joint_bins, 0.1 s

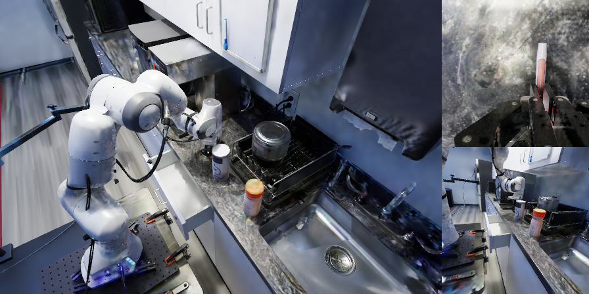R joints 17 23 1 -123 -1 146 109, 536 183 215, 0 1 -100, 100 -1 0, 9. Camera 104 -521 1127, 40 58 -71, 83 -56 0

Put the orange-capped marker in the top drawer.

128 119 129 125 128 122 126 0
